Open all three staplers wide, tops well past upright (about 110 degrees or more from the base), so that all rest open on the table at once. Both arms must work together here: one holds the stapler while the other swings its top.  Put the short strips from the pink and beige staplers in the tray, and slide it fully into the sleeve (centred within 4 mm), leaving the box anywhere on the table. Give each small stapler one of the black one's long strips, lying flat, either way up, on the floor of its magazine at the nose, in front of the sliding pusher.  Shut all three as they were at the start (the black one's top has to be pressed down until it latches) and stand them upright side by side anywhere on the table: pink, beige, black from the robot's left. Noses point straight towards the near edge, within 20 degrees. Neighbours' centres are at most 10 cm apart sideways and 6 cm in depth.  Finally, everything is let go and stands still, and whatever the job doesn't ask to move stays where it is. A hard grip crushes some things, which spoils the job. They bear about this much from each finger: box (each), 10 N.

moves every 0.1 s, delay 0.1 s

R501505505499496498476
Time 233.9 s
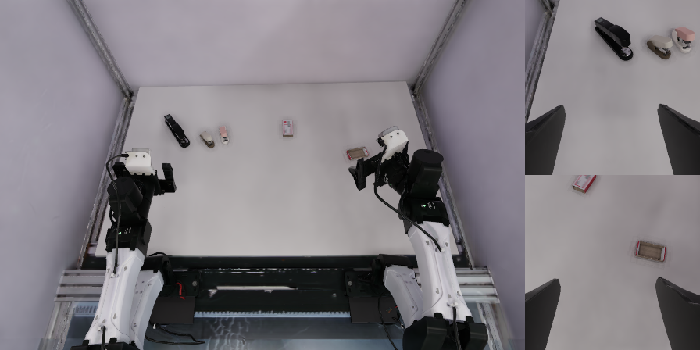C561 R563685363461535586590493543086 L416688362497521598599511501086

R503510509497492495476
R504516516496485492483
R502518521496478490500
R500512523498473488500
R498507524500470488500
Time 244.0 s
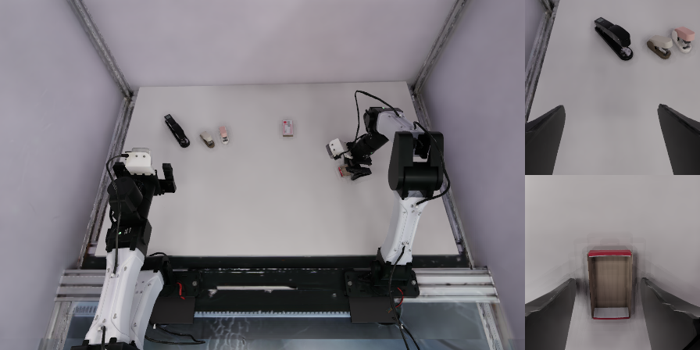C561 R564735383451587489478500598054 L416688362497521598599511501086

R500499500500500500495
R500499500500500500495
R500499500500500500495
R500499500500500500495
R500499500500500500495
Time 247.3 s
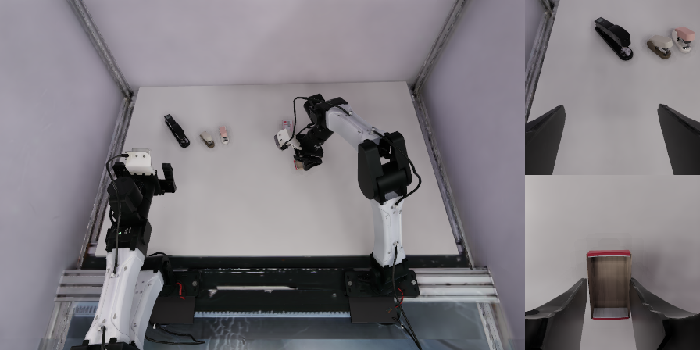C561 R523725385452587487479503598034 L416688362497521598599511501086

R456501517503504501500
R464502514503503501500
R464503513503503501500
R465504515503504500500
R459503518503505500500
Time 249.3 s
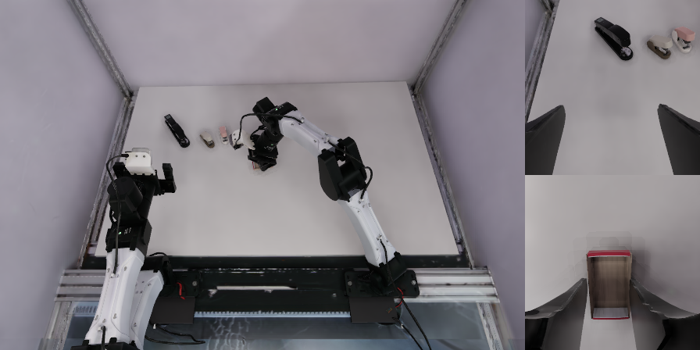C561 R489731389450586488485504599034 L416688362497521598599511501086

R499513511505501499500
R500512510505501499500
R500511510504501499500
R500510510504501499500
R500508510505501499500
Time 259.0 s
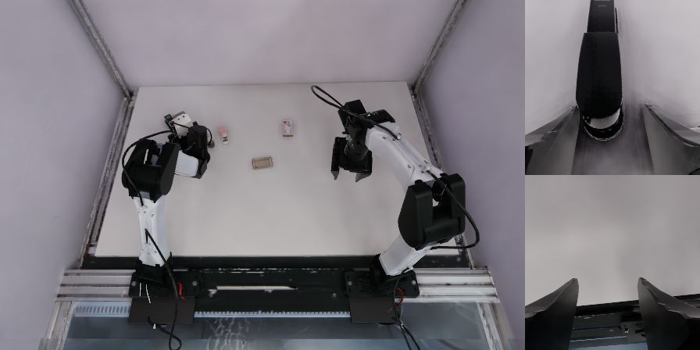C561 R555707362503598517599500485051 L420733419448532580584499555058

L492499501
L493499500
L496499500
hold
hold
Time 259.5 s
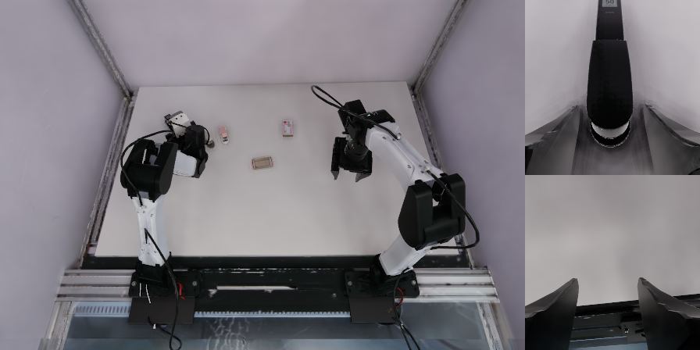C561 R555707362503598517599500485051 L418733419447531579583499555058

hold
L500500499500500501460
L500500499500500501460
L500500499500500501460
L501501499500500500463
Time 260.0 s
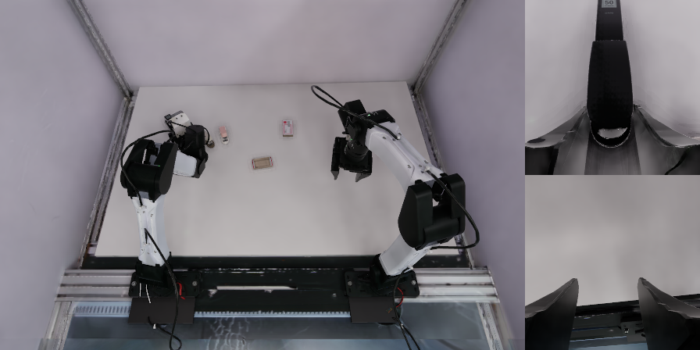C561 R555707362503598517599500485051 L418733419448531579583500555037

L501501499500500500463
L500501499500500500463
L501492499
L501483499
L504469498
L506454496500501500490
L507451497
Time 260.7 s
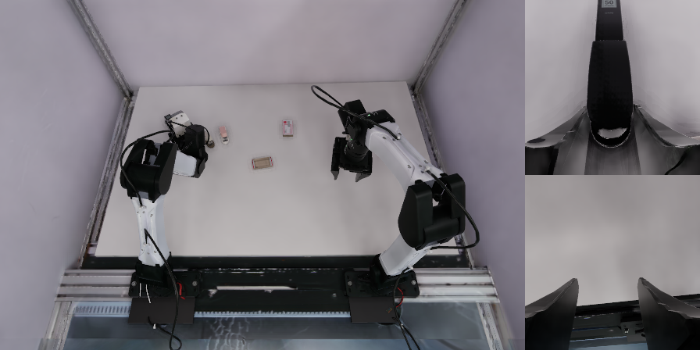C561 R555707362503598517599500485051 L418733419447532579583501555037

L507440498503501500490
L510434499505501499490
L512429499505502499490
L511436502506501499490
L517436498507502499490
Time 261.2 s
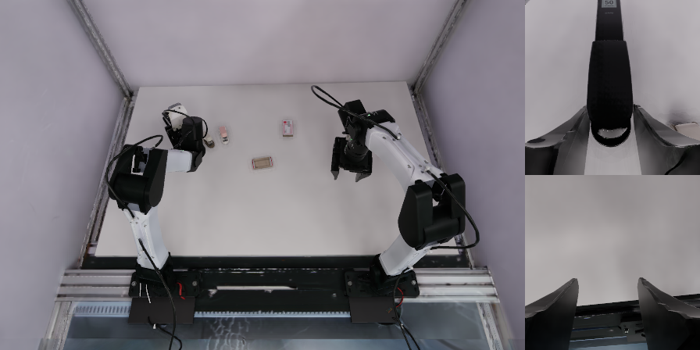C561 R555707362503598517599500485051 L419719416449535578584504554037

L523440491507503499490
L528442484506504499490
L522447487507502499490
L522456483507502499490
L524467477505501499490
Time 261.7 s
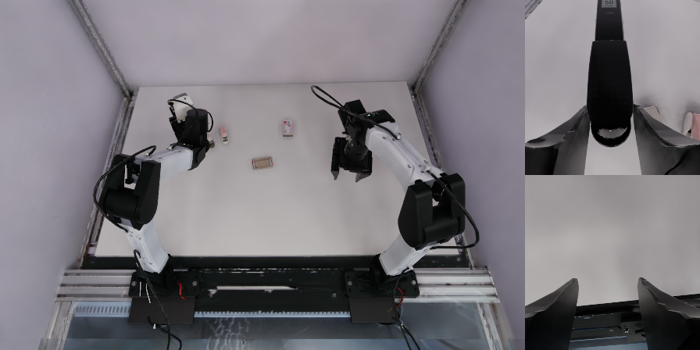C561 R555707362503598517599500485051 L429707413455534583588503547037

L531474471504502499490
L525477474504501499490
L525478473505501498490
L523479473506500497490
L526481468505501497490
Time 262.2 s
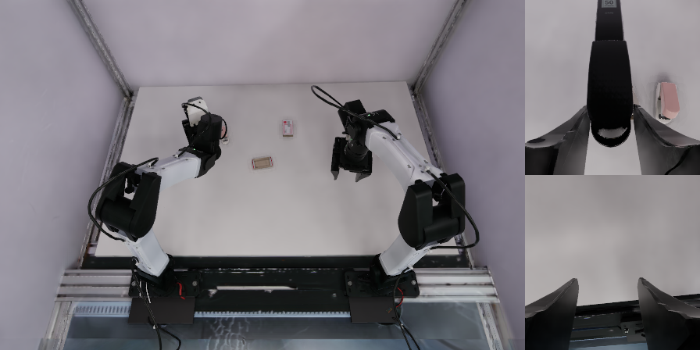C561 R555707362503598517599500485051 L441705405462535585592504540037

L521480474506500497490
L524480474506501497490
L523481474506500497490
L526482469505500498490
L520482474505499498490
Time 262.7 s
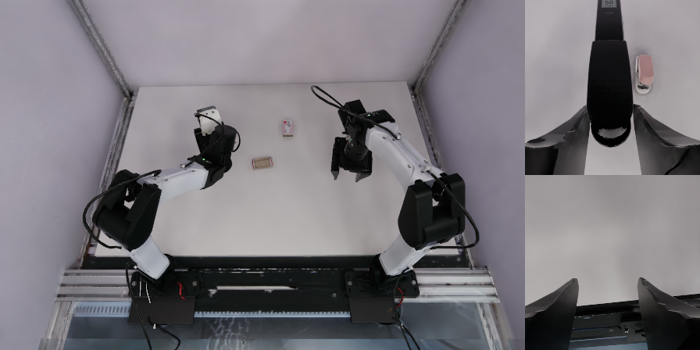C561 R555707362503598517599500485051 L453705396469535588595504532037

L521482474505499497490
L519483473505499497490
L523484469505499497490
L517484474505499498490
L519484473505500497490
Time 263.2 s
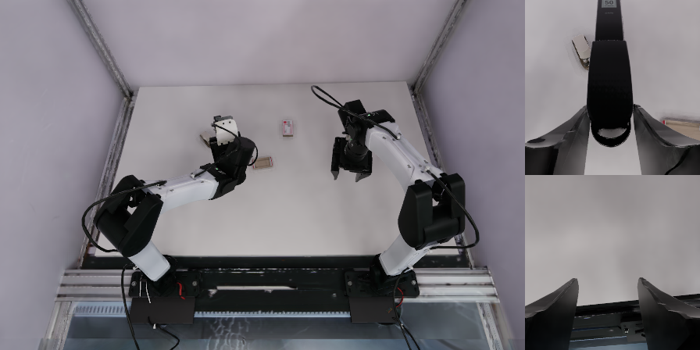C561 R555707362503598517599500485051 L465704388475535590597503525037

L517484474505499498490
L521483470505499498490
L516483475505498498490
L519482475505499497490
L519480477505498496490
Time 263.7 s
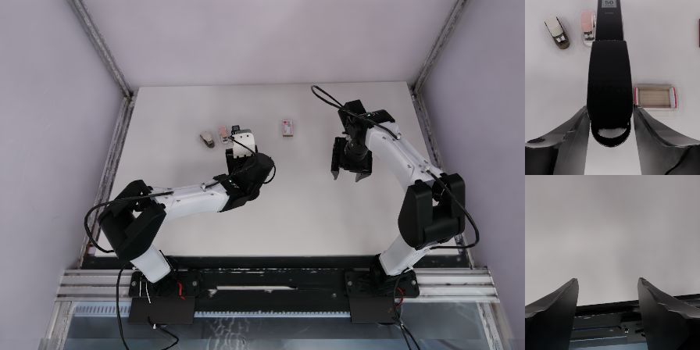C561 R555707362503598517599500485051 L478706377484535592599504516038

L525478475506499496490
L521477481506498496490
L523479481506499497490
L522483481505498498490
L526486477504499500490
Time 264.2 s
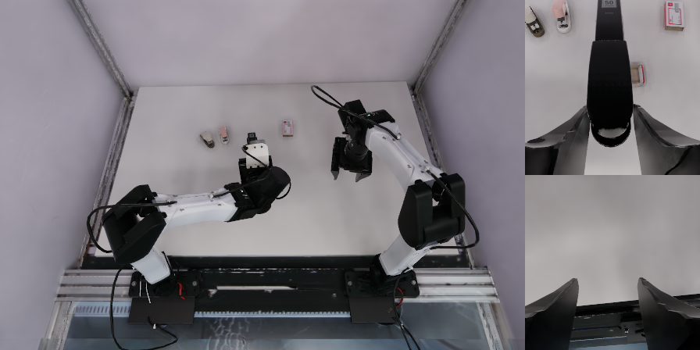C561 R555707362503598517599500485051 L488703370491535593600501510038

L520488481504498500490
L521488479504499500490
L519487480505498500490
L524486477505499500490
L519486482505499500490
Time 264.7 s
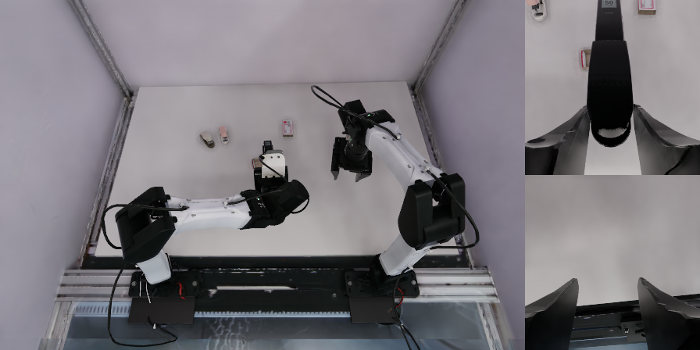C561 R555707362503598517599500485051 L501704360497535593600500503038

L520486480505499500490
L520486481505499500490
L525485478506499500490
L518485482506499500490
R499500500503500500500 L519485480506499500490
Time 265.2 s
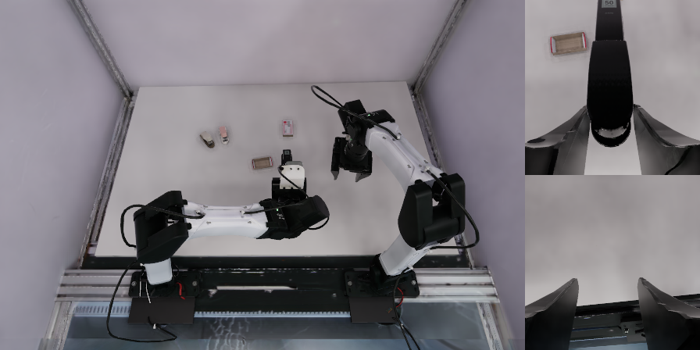C561 R555707362503598517599500485051 L513704352504536593600499496038

R498500500506500500500 L519485481506499501490
R498500500508499499500 L525484479507500500490
R499499498507500499500 L517485483507499501490
R499496498511500498500 L516493481507500501490
R500496499515500497500 L517498483507499501490
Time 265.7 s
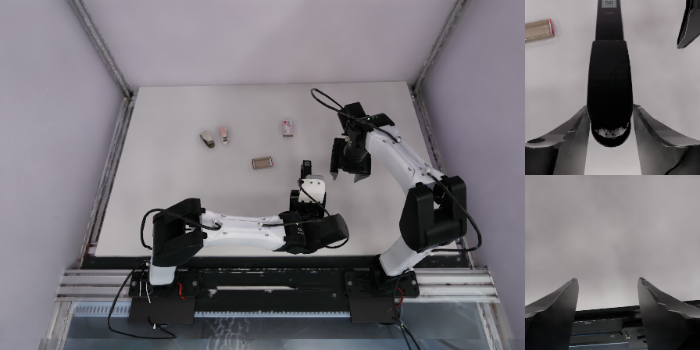C561 R554708363502597522599501485051 L525705342512537592599499488038

R501497498517500496500 L522503482507500500490
R501496500515501497500 L515499488507498500490
R496497498514501497504 L509505490507498499490
R491500493514502497500 L506510495507497498490
R487503485513502497500 L507518496507497497490
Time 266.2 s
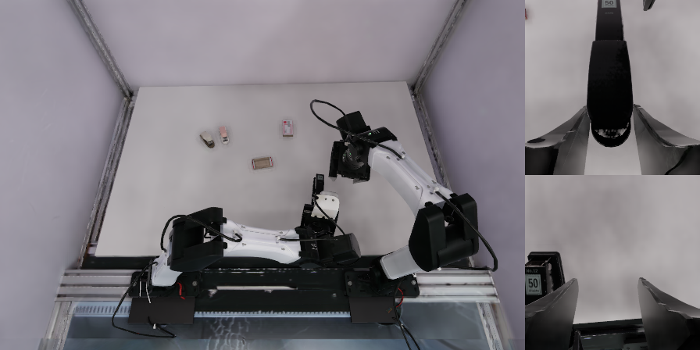C561 R553708361503594535599502486053 L532712336515537592599501483038

R491500488511502497500 L504514498507497498490
R488499486508503498500 L502517498507497498490
R484502481504504498500 L500518498507497498490
R478507472500503499500 L499522498507496498490
R477510465494503499500 L497526499507496499490
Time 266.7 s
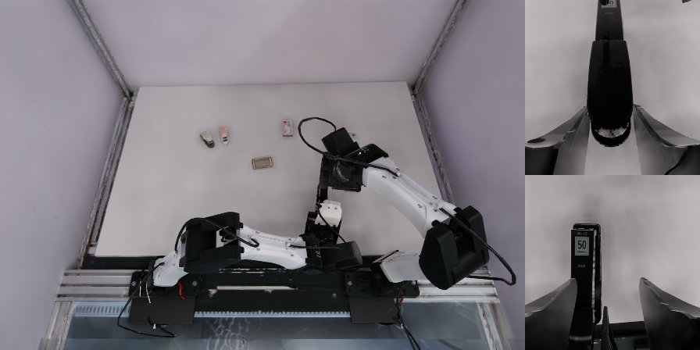C561 R543709353503591542599502489054 L536724334517537591598499482038

R480511463488505500500 L495525500507496500490
R490510471489505498500 L494512501507496499490
R496511478484505499500 L494505502507496498490
R497509484481504501500 L493505501506497499490
R497510487477503503500 L492505501506497500490
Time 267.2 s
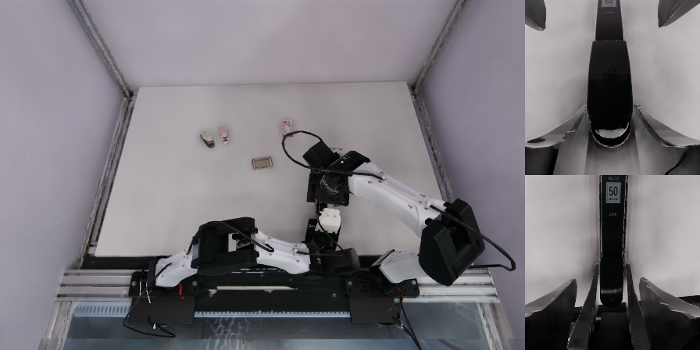C561 R537713345504595530599500487054 L537732334517536592599498483038

R498512487475502503500 L491504500505497501490
R500515484480500502500 L490503499504497502490
R499515481486498501500 L489502499504498503490
R499512481492497501500 L489502499504498504490
R501512483495497500500 L489502499504498504490
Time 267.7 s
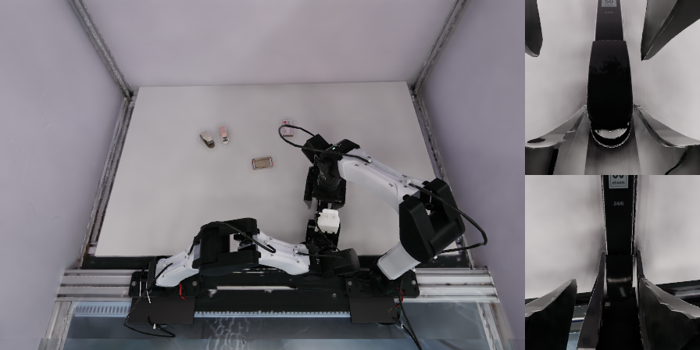C561 R535718343501600509598501482054 L537733335517533593599496484038

R502513484496497499500 L490501499503498504490
R501512486497497499500 L491501500503498503490
R500511488498497500500 L493500501502498503490
R501512488 L494500501502498502490
R502512488 L496500501
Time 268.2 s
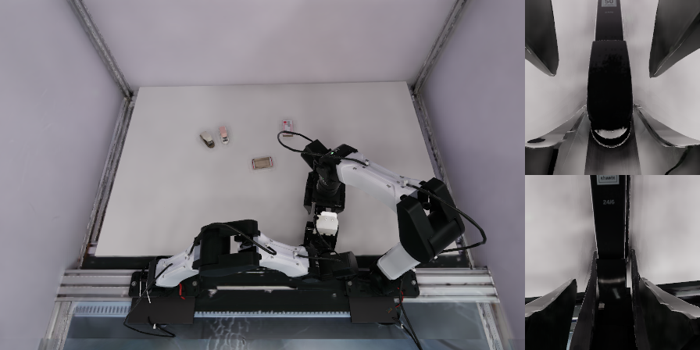C561 R536721340501600507599500483054 L536733334515531594599498485038

R501509490 L498500501
R501506491
R501504493
R502503492
R502503492
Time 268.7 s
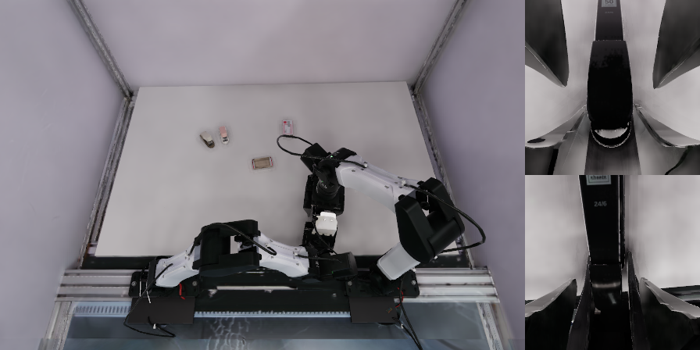C561 R535723339500600507599501484054 L535733334514531594599499486038

R503503491
R502502492
R502500495
R501498498
R501498499
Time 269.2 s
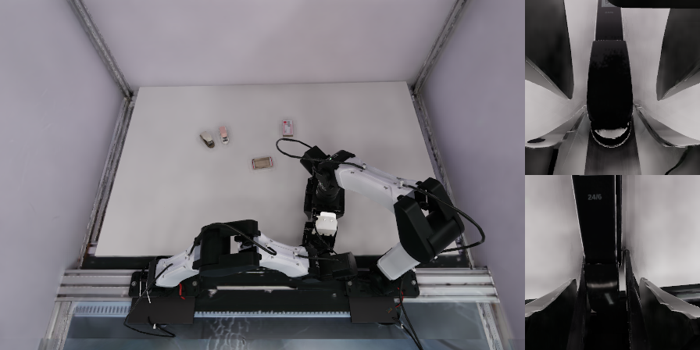C561 R536724337501600505599500485054 L535733334513531594599499486038

R501498499
hold
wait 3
R498500500
R495500502500499499500
R495500503
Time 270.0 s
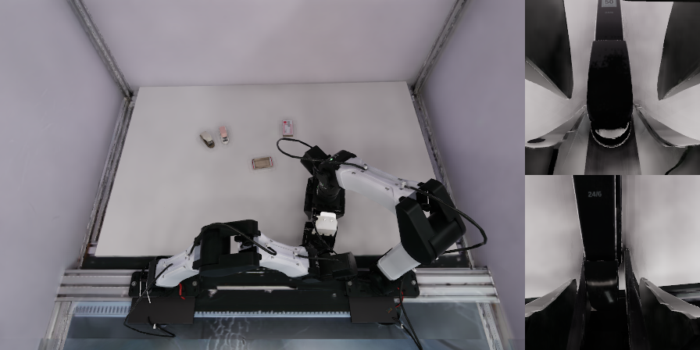C561 R536724337501600505599500486054 L535733334513531594599499486038

R496500503
R497500505
R497500505
R497500505
R497500505
R497500505
R497500504
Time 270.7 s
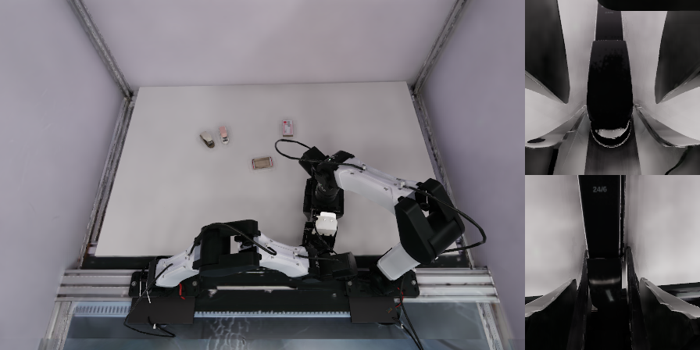C561 R535724337501600505599500487054 L535733334513531594599499486038

R499500503
hold
hold
hold
R500500501500500500466
R500500501500500500466
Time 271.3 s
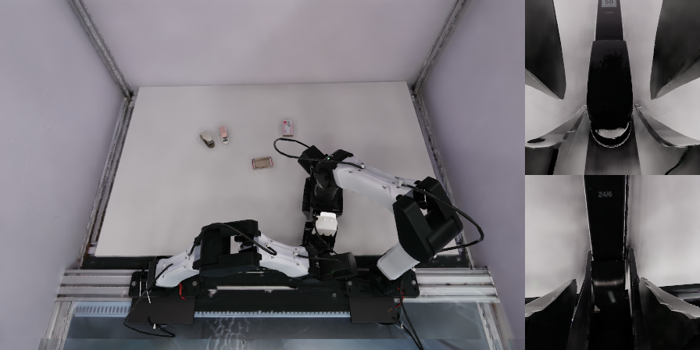C561 R534724338501600505599500487045 L535733334513530594599499486038

R500500501500500500475
R500500500500500500495
R500500500500500500494
R500500500500500500494
R501496502500500500504
R502492504
R502488506
R501484507
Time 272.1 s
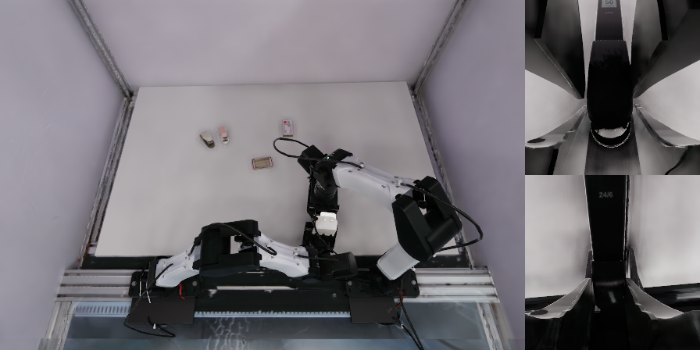C561 R535724338502600504599499487026 L535733334514530594599499486038

R500479510501500501506
R500475513 L498503499
R501471518503501502500 L498505498498502502490
R502468523504501502500 L498507497497502503490
R502467529507501502500 L498507497496502502490
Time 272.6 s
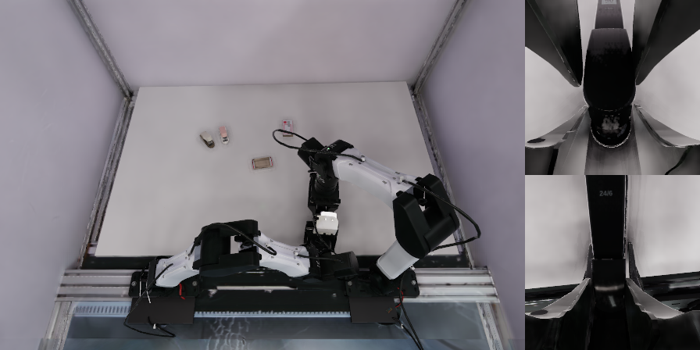C561 R535716341503600502599497487026 L536732335513529595599498486038

R502471531508501502500 L497505499
R502478529508500501500 L498499500
R503480531508500500500
R503481536510500500500
R503483540511500500500
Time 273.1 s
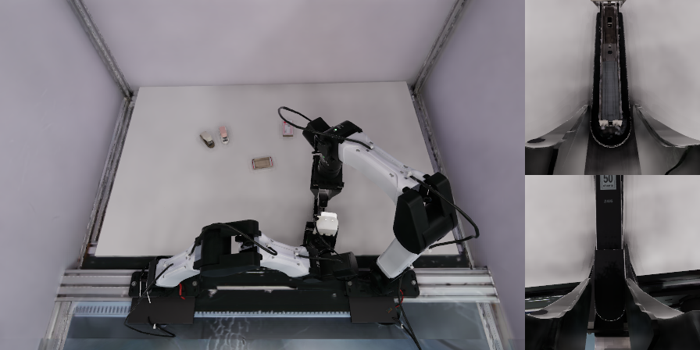C561 R536708349502600508599499486026 L535733334514530594599499486038

R504486542512500500500
R504489545513499500500
R505493547514499499500
R505496550515499499500
R506500552516498498500
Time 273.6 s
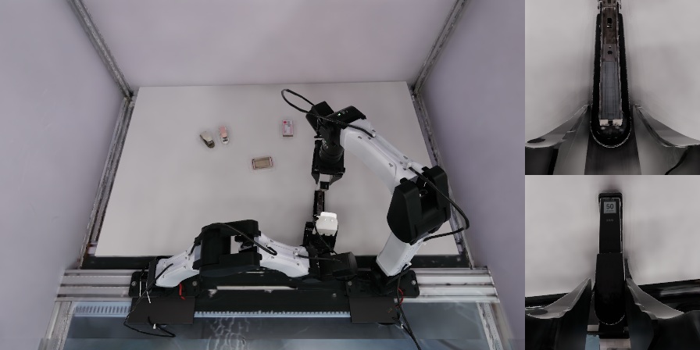C561 R538704360502599513599500484026 L535733334514530594599499486038

R506504555517498498500
R506510557518498498500
R506515557517498497500
R505520553515498497500
R504524548511498497500
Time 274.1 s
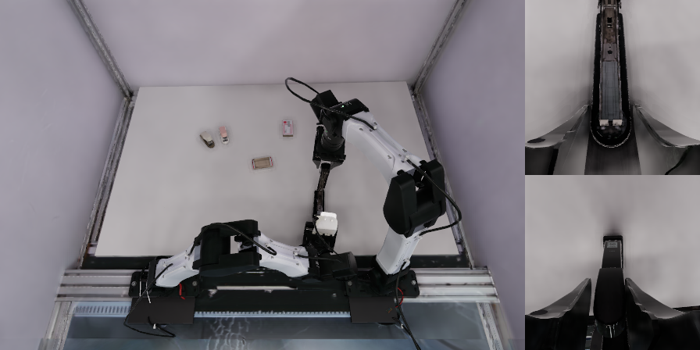C561 R540705375503596527599501484027 L535733334514531594599499486038

R503528541508498498500
R503530534505498499500
R502532528503498499500
R502532523
R501534518
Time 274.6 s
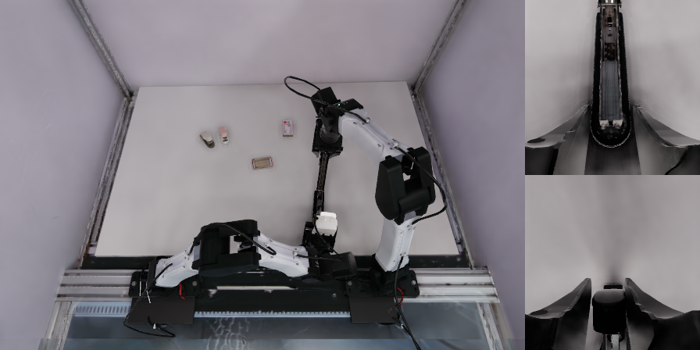C561 R542714388506594534599500484027 L535733334514532594599500485038

R501535515
R501535510
R501534506
R500527502
R500525500
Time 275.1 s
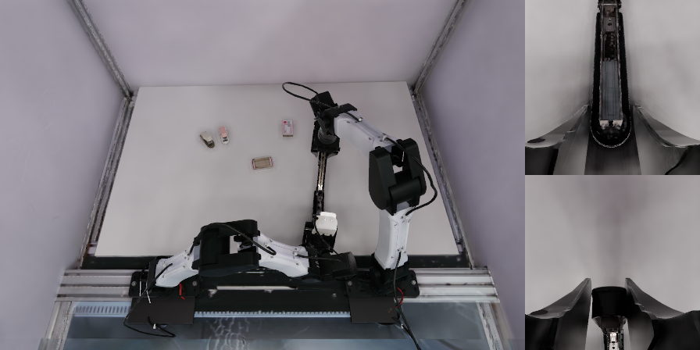C561 R542723393507593535599499485026 L535733334514532594599500485038

R500524498
R500525497
R500522496
R500521495
R500519494497500502500
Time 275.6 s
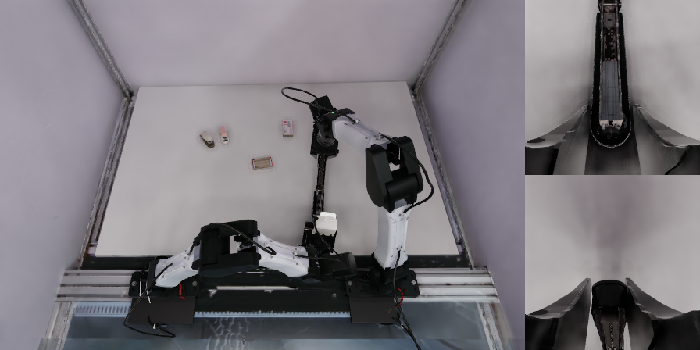C561 R542728394507593536599499485026 L535733334514532594599500485038

R500520494497500502500
R500522494497500502500
R499522493497499502500
R499518493497500502500
R499515493497500502500
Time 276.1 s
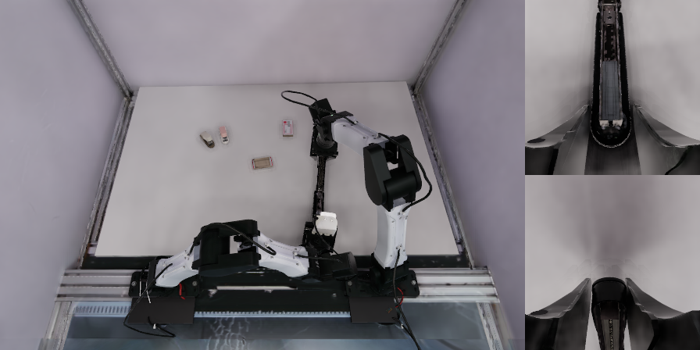C561 R542732395506593536599499486026 L535733334514532594599500485038

R500512492497500501500
R500510492497500501500
R500510492497500501500
R500510492497500502500
R500509492497500501500
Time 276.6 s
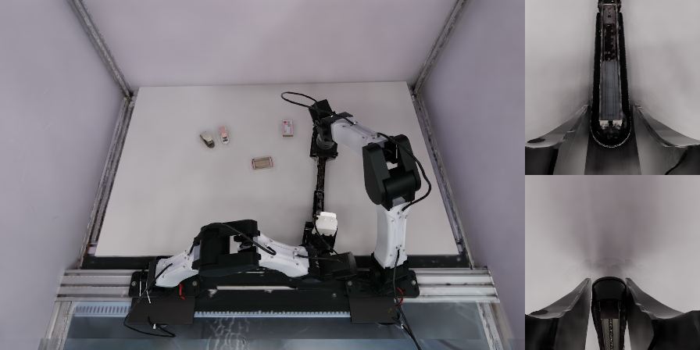C561 R543733395506593536599499486026 L535733334514532594599500485038

R499507492497500501500
R498505494
R497502495
R497501495
R497501495
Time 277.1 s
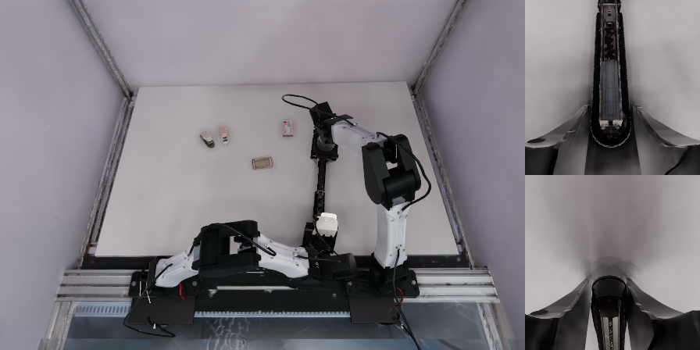C561 R543734394506593535599499485026 L535733333515532594599500485038

R498501495
R498501495
R498501495
R498500496
R498500496
R498500497
R498500497
R498500497
R498500497
R498500497
R498500497
R498500497
R498500497
R498500497
R498500497
R498500497
R498500497
R498500498
R498500498
R499500498 L501500501501500500540
R499500498 L501500501501500500540
R499500498 L501500501501500500539
R505495511505501497500 L496503500499500504506
R510492523510502496500 L494506499499501506500
R511492524510502496500 L494506499499501506500
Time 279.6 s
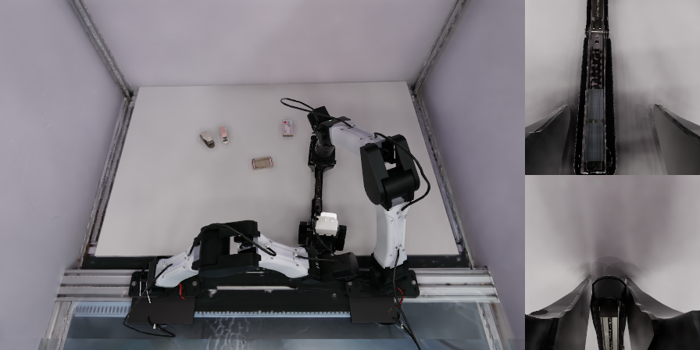C561 R540736387501597525599502487026 L536732334515529594599495486077

R510493523510502496500 L495505499499501505500
R508493521509501496500 L495497495499501505500
R508493520509501496500 L495489491499501504500
R506493518508501497500 L496474485499501503500
R505494514506500498500 L499460479
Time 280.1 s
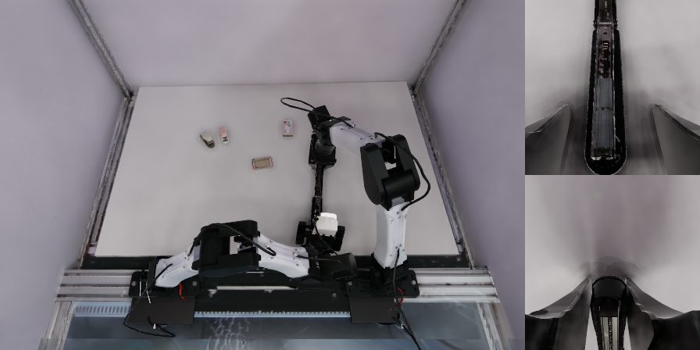C561 R541736390503596529599501486026 L534733334513531594599501486077

R502495508504500498500 L501457481499501497500
R501497503 L501447477500501495500
L499443476500501495500
R499499497 L498447478500500496500
R499500497 L487457494500498496467
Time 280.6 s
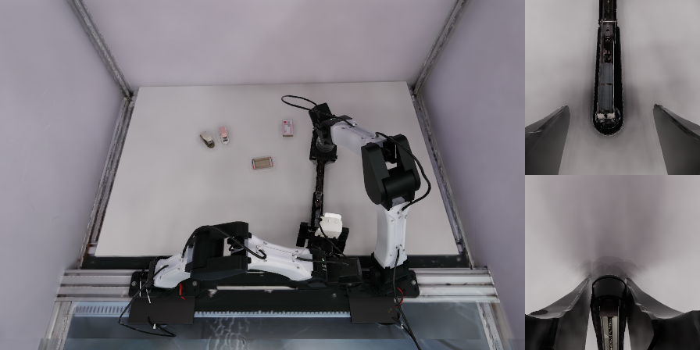C561 R542735393505594534599500485026 L534722328513532594599503485077

R499500497 L476468511501496497467
R500500497 L472478518501496497475
R500500497 L468486527501495498500
R500500497 L470491532501495497500
R500500497 L475493529501497497500
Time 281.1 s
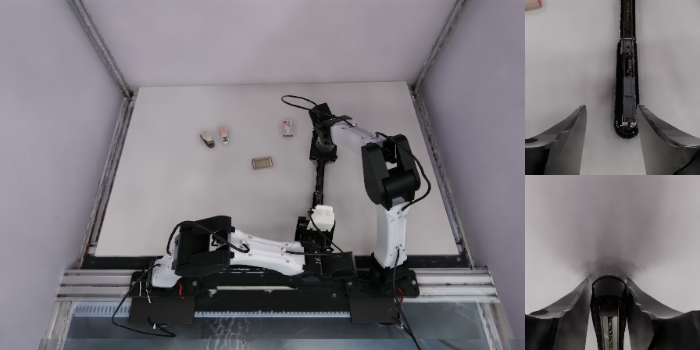C561 R542735393505594535599500485026 L527716332509532594599503490045

R500500497 L476493530500497496500
R500500498 L478492529500498495500
R500500498 L482492526499499494500
R500500498499499500529 L481494527499499494500
R500500498499499500529 L482495528498500494500
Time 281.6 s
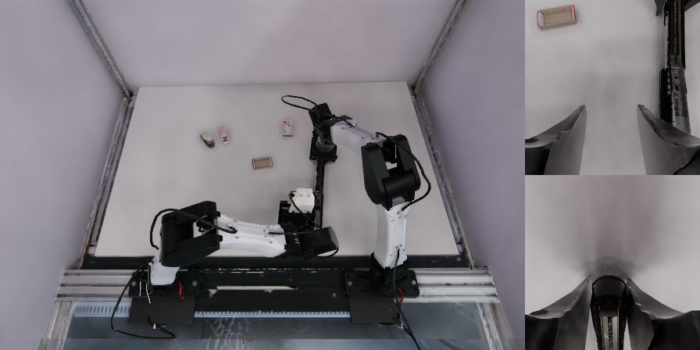C561 R542735393505594534599500485029 L515717345501531595600505498045

R500500498499500500523 L483496525498500495500
R500493499 L482496527498500495500
R500486499 L483496528499500494500
R499483500 L484497524499501494500
R494477494500500501496 L483497527499501494500
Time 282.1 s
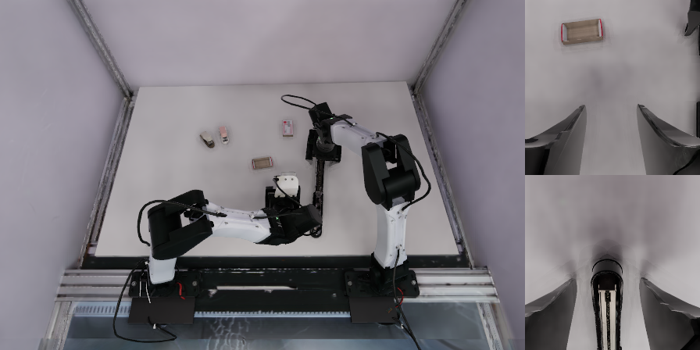C561 R542733393506594533599499486054 L503719358494532594600505505045

R489473486499500502500 L483495528499501494500
R486473483 L486494526499502494500
R478474475497500502500 L486494526500502494500
R474477469496501502500 L487494525500502494500
R472480463495502502500 L486495526500502494500
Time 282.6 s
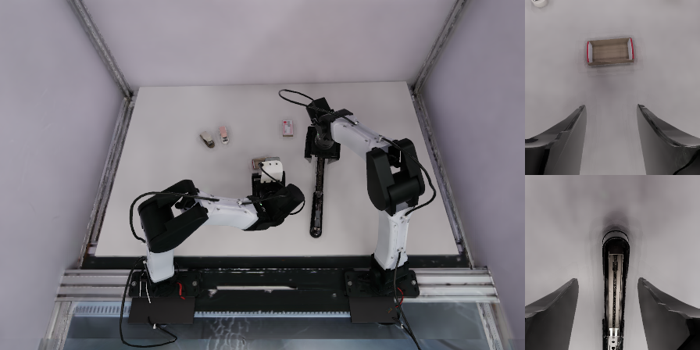C561 R538724388504595532599499489051 L493720370489534594599505510045

R472481459494503502500 L484495527500502494500
R473480459494504502500 L484495528501502494500
R474481458493504501500 L485495527501502494500
R482487469495504501500 L494493518501503494500
R482486469495504501500 L494495519501503494500
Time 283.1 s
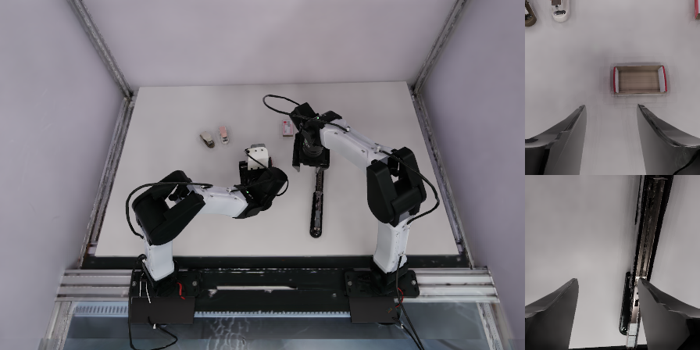C561 R527717374503596526600499491051 L483721381483535592599504516045

R481485468495505501500 L492497520501504495500
R477482463494505501500 L487499526501503495500
R474480462494504502500 L481501531501501496500
R476481462494504502500 L480505532500502497500
R482485467495504501500 L486507528500503498500
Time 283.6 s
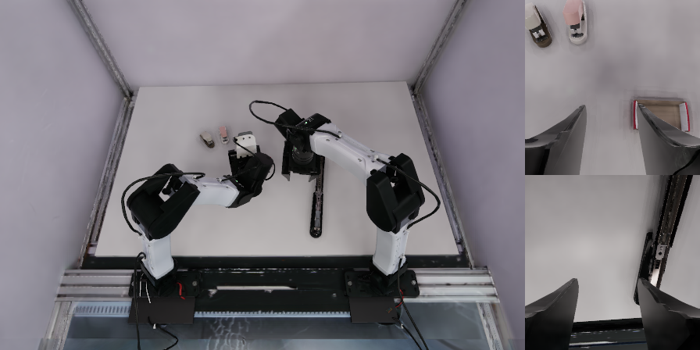C561 R519711363503597522600499491051 L474721391479535592598502521045

R486488472495505501500 L487507530500503497500
R488491475495504501500 L489503532501503497500
R490492480495504502500 L492499533502503496500
R493495485496504502500 L494495533503503495500
R495496489497503502500 L498495529504504495500
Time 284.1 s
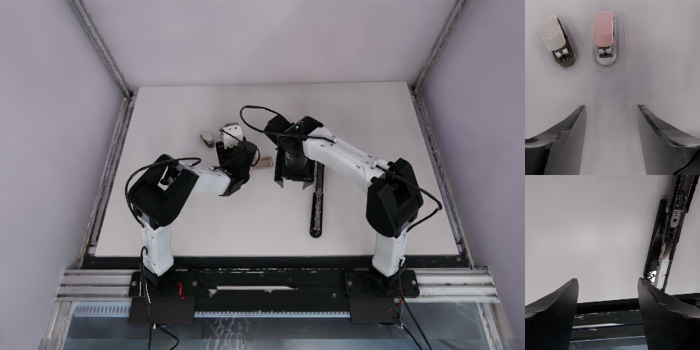C561 R515708357504598519599498489051 L464725400474537589597505526045

R495497491497503502500 L501495525504505495500
R495498492498502502500 L503495522504505496500
R495498493498502502500 L505494519503505496500
R495498493498502502500 L507493518504505496500
R496498494498502502500 L507493516504504495500
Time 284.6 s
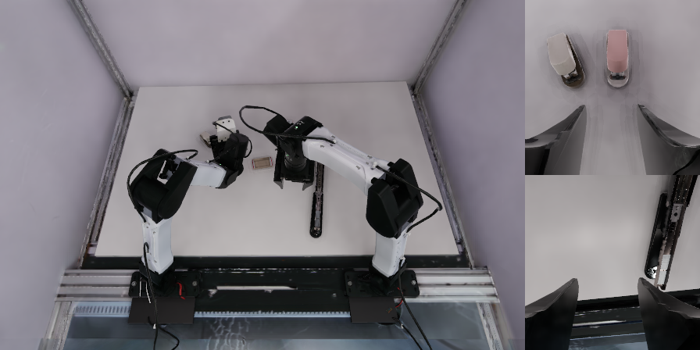C561 R515708356504598519599498488051 L459726407473538589596505527045

R497499495498501502500 L506494515504504496500
R498499497 L506495514503504496500
L506494515504504496500
L507493514504504496500
L509494511504505496500
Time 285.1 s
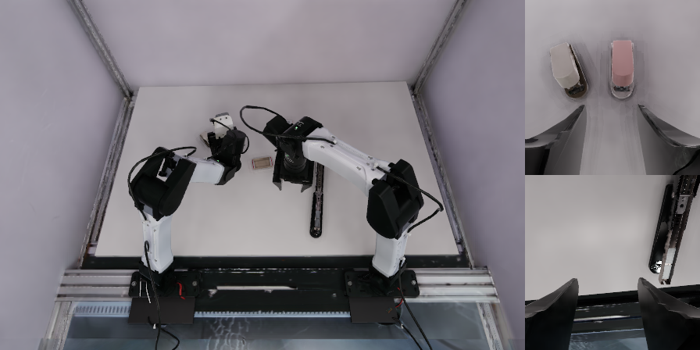C561 R514707355502599517599500486051 L456726410472538588596504529045

L511494509504505496500
L512493508504505496500
L512493508504505496500
L512493508504505496500
L510493508504504496500
